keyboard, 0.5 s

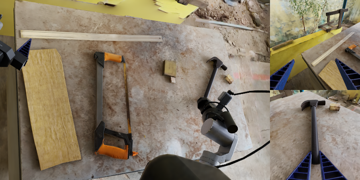R 816 843 368, 40 55 74, 88 0 -47, 21. L -9 657 379, 43 27 86, 90 1 -44, 103. Camera 861, 44 83 34, 88 -47 0

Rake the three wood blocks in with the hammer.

R> d9 r1 s14 e10 x21
